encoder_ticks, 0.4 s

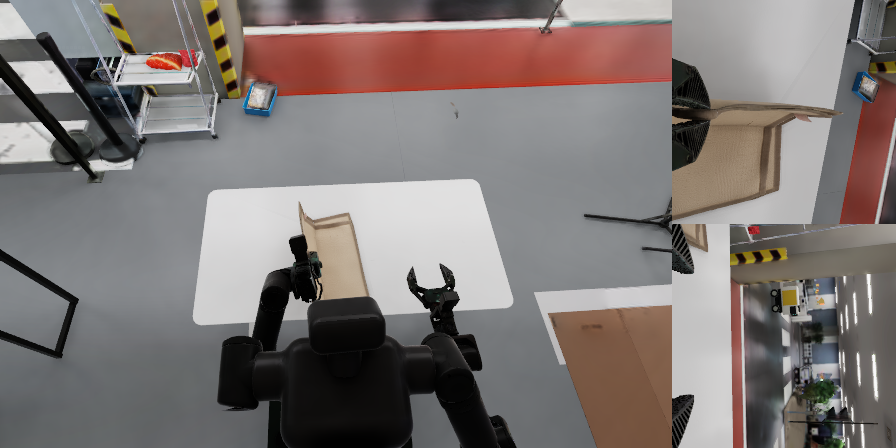R joints 38 -23 -7 -118 -26 -11 1, 415 -312 164, 99 10 -6, 9 -99 -6, 95. L joints -7 7 -16 -133 83 62 90, 442 94 184, 71 2 -71, 16 -98 13, 9. Camera -142 33 1404, 50 -3 -87, -4 -100 1
2482,1787,1966,702,1754,1919,2057,95,1964,2131,1870,537,2991,2756,3069,9

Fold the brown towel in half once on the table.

2482,1787,1966,702,1754,1919,2057,95,1941,2052,1813,573,2905,2747,3063,0
